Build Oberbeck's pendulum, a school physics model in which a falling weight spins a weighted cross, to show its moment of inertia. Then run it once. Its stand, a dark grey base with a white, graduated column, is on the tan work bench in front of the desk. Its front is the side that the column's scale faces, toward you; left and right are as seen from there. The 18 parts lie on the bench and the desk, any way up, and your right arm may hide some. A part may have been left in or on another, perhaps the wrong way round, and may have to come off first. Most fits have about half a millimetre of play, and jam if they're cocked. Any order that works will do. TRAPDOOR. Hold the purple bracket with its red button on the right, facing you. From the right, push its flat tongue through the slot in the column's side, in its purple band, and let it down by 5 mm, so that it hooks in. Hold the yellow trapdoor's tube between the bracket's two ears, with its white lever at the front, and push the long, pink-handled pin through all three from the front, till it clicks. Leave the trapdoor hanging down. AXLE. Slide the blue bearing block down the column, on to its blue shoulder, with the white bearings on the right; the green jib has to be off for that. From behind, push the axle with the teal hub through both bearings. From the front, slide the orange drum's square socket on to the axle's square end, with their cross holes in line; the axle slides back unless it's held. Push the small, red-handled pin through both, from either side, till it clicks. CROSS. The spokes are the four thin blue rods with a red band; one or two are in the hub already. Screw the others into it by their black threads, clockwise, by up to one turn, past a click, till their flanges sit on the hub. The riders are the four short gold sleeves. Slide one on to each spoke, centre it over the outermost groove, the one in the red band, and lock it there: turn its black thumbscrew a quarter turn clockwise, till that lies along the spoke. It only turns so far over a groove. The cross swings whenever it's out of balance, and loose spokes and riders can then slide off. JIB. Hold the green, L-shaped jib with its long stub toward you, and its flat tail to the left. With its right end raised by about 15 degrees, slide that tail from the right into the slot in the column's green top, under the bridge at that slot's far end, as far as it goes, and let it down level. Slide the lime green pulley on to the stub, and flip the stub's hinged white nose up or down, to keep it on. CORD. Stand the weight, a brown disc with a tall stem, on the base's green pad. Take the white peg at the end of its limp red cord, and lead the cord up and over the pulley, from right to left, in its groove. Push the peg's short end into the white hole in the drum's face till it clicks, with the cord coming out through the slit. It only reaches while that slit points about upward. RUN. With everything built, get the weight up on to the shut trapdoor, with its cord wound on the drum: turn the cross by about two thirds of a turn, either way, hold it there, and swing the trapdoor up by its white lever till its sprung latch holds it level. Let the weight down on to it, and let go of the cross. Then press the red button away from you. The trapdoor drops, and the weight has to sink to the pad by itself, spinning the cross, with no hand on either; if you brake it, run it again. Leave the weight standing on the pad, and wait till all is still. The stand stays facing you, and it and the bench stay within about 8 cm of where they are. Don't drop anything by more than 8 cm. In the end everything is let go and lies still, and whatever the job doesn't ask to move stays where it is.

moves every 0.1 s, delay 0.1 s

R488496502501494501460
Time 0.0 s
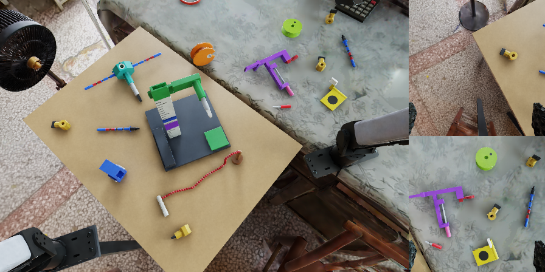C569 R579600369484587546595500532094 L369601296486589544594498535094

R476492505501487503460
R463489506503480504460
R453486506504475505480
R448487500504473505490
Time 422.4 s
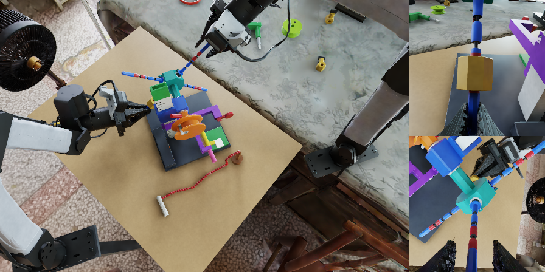C569 R495612342432569475428446544031 L459657329593520532533495406008

R500500500482520493500
R500500500482520493500
R500500500482520492500
R500500500482520492500
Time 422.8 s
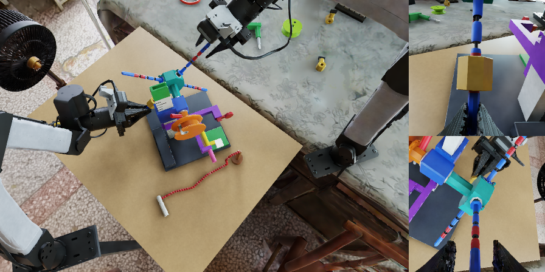C569 R495612342432569475435460565031 L459657329593520532533495406008

R500500500482520492500
R499499501482520493500
R499499501482520493500
R498499501482520493500
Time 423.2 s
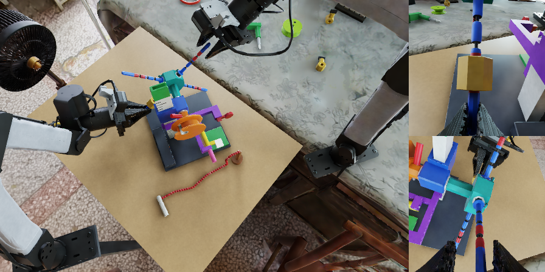C569 R495612342432569475447477582031 L459657329593520532533495406008

R498498501482520493500
R498498501482520492500
R498498501482520492500
R497497502483520493500
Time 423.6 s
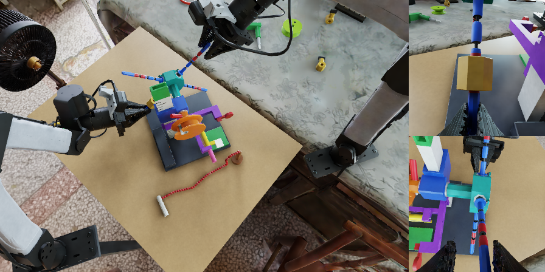C569 R496613342433570474462497592031 L459656329593520532533495406008

R497495503484520494500
R496494503484520494500
R496494503484520494500
R496494503484520494500
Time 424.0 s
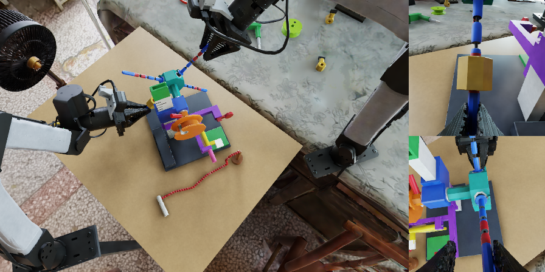C569 R496613342433570474480517597031 L459656329593520532533495406008

R496493504484520494500
R495493504484520494500
R495493504484520494500
R496494503484520494500
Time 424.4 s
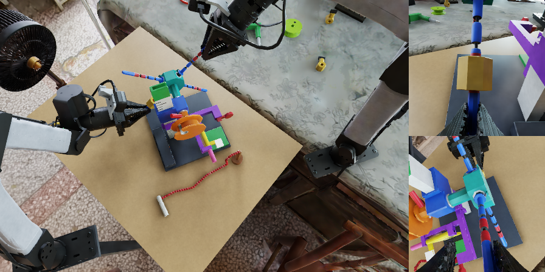C569 R496613342433570475500534594031 L459656329593520531533495406008

R496494503484520494500
R496493503485519494500
R495493503485519494500
R495493504485519494500
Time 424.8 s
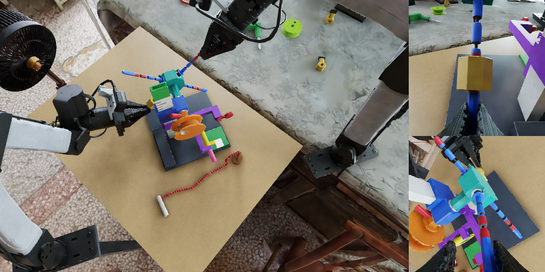C569 R496613342434571475520549585031 L459656329593520531533495406008

R495493504484520494500
R496494504484520494500
R496494503489514496468
R495493503495509498468
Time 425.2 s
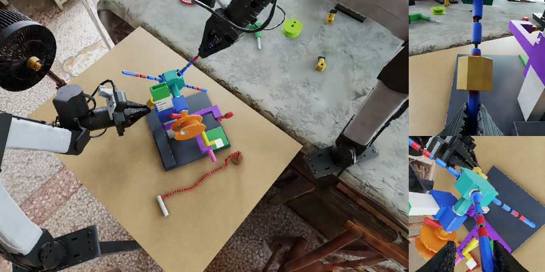C569 R496613342434571475536559572022 L459656329593520531533495406008

R495493503499505500488
R495493503501503501495
R495493504502502501495
R495493504503501501495
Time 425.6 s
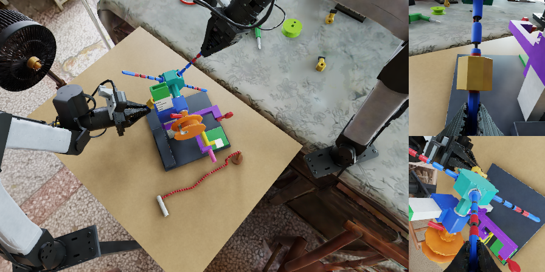C569 R496613342434571475541562567007 L459656329593520531533495406008

R496493505503500501495
R496494505504500502495
R496495505504500502495
R496495505504500503495
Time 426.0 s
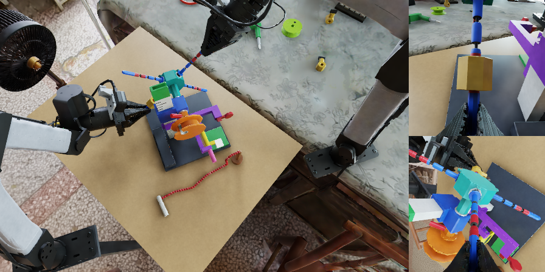C569 R496613342435572474542562566007 L459656329593520532533495406008

R496496505504500503495
R496496505504500503495
R496496505504500503495
R496496505504500502495
R496496504503500502495
R496496504503500503495
R497497504502500502495
R498498502
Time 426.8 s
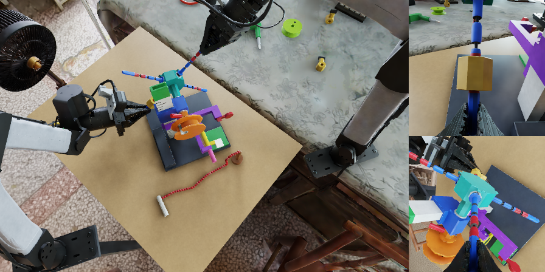C569 R495612342434572476542561568006 L459656329593520532533495406008

R499498500
hold
R500499500
R498501499
R497502499486515496495
R497503499472530491495
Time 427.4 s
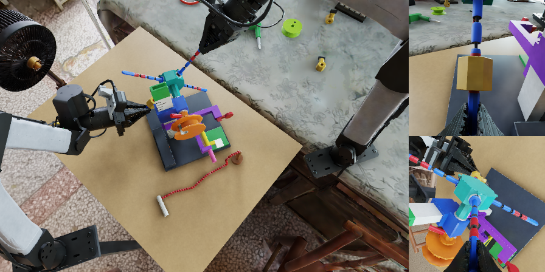C569 R495612343434571477543562566006 L459656329593520532533495406008

R496505498460543486495
R496506498453549484495
R496508497450553483495
R496509497448554482495
